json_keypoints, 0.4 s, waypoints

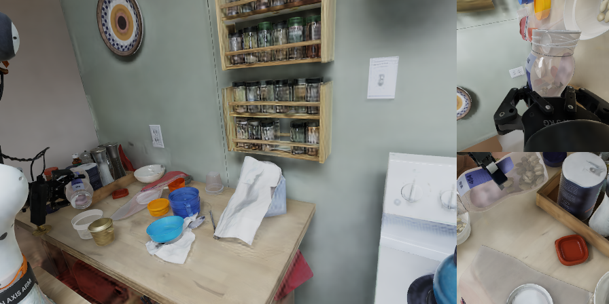R 360 294 128, 96 -13 -25, -21 30 -93, 72. Camera -97 -643 516, 80 50 -34, 50 -86 -10
{"arm": {"points": [244.9, 309.4, 158.8, 369.4, 280.3, 171.1, 350.4, 307.5, 85.5]}}

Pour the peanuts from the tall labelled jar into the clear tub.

{"arm": {"points": [249.5, 300.0, 167.3, 370.2, 267.6, 168.9, 359.4, 300.3, 107.8]}}
